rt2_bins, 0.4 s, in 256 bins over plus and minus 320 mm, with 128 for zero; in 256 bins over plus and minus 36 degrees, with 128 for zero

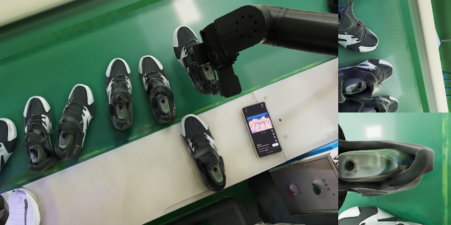R 528 -203 87, 30 0 -95, 0 100 0, 62. L 373 440 165, 78 -30 -56, -36 -93 0, 94. Camera 207 25 943, 23 -9 -97, -38 -92 0

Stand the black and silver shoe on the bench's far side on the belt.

0 128 128 126 128 128 128 199 128 128 128 128 128 128 0
